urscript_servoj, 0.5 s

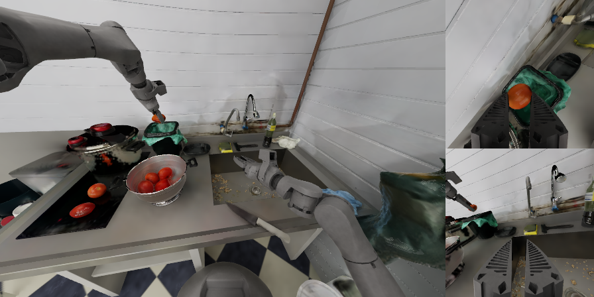R joints -65 -22 -2 -144 46 -48 -12, 560 -63 126, 86 44 -25, 38 -89 -25, 34. L joints -75 43 121 -71 -61 60 -27, 756 396 268, 58 14 -80, -50 -72 -49, 60. Base. Camera 48 25 514, 84 -1 -54, 0 -100 1
servoj([-1.1282, -0.3840, -0.0431, -2.5104, 0.8074, -0.8326, -0.2121]) # right
rq_move(182) # right
servoj([-1.3069, 0.7571, 2.1071, -1.2363, -1.0729, 1.0542, -0.4760]) # left
rq_move(127) # left
set_base([0.000, 0.000, 0.0000])

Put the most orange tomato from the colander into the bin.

rq_move(179) # right
servoj([-1.3461, 0.8397, 2.1289, -1.2957, -1.0728, 1.0862, -0.4536]) # left
rq_move(132) # left
set_base([0.000, 0.000, -0.0516])
